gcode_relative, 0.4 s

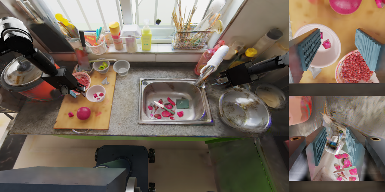R 588 -658 302, 33 10 -94, -87 -35 -34, 28. L 469 160 333, 0 0 -100, -10 99 0, 48. Base. Camera 187 -213 920, 43 2 -90, 2 -100 -1

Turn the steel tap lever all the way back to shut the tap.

T1 G91 G1 X-20.6 Y-6.8 Z59.5 A0.0 B-0.2 C0.1 S51.1
T2 G91 G1 X0.0 Y0.0 Z0.0 A0.0 B0.0 C0.0 S50.7
